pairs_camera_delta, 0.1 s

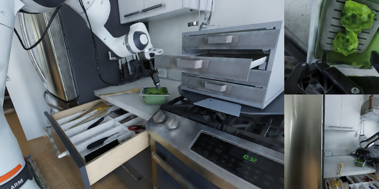R 89 -48 848, 34 88 34, -9 -33 94, 75. Camera 339, -7 -94 -33

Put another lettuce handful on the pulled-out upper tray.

position x=+7 y=+1 z=+3 rotation rx=+0.0 ry=+1.2 rz=-0.7 grip=-1
